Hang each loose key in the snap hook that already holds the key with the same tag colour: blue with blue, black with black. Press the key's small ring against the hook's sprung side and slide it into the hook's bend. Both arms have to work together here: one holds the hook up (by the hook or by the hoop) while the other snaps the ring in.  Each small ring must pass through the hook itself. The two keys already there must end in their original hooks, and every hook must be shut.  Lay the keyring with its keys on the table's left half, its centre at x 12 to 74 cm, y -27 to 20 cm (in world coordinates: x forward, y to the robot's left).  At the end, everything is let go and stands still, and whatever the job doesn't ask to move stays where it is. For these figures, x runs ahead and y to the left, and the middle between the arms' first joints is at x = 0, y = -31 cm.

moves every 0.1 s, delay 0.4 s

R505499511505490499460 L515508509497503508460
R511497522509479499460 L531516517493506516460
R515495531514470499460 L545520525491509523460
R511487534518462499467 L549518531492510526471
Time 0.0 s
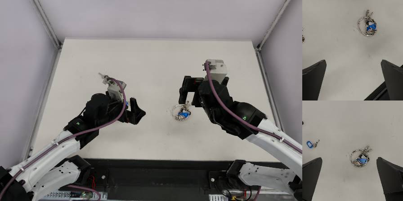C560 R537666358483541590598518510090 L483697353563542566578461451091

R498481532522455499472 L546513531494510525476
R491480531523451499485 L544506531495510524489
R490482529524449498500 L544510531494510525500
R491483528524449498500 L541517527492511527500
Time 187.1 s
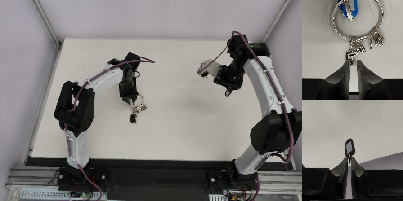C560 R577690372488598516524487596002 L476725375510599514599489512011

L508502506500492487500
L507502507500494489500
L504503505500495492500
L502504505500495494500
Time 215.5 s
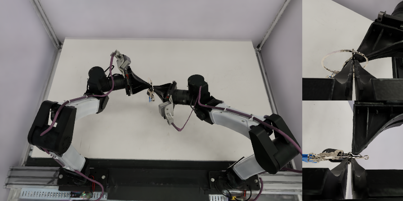C560 R500689371405522522487408538002 L498687375597501523522464409002

hold
hold
hold
hold
hold
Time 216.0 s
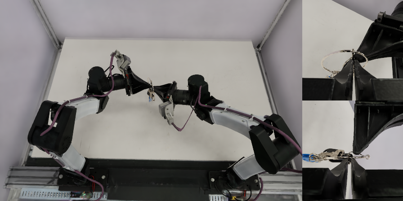C560 R500690371405523522487409539002 L498687375597501523522464409002

hold
R501500501501501500514
R501500501501501500510
R501500501501501500509
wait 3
R501499501
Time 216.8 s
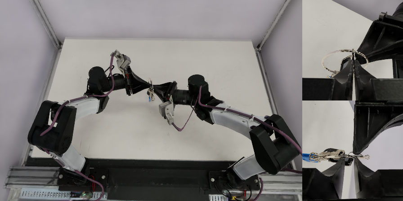C560 R500689371405523522487409539012 L498687376597501524523464410002

R501499501
R504498500
R506497499
R511495498
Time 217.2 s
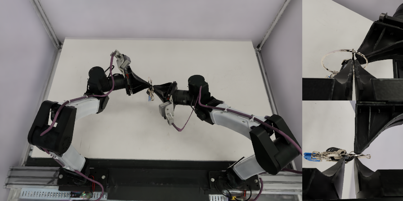C560 R501690371405523523487409539012 L498687376597501525523464410002

R514493497
R520492495
R523493491
R525494489498496500500
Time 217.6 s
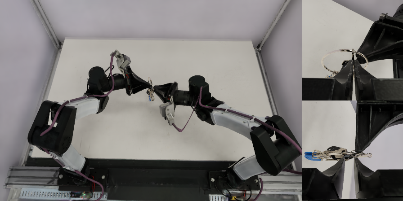C560 R502690370406523523487409539012 L498687376597501525523464410002

R522497487497496499500
R518500487497495499500
R510505488496495498500
R508506489496495498500
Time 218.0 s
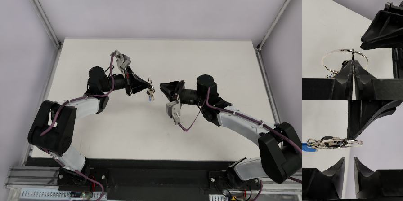C560 R509685371406521527490407536012 L498687376597501524523464410002

R507507491496495499500
R508505491496496499500
R508503492497496499500
R507503491497496499500
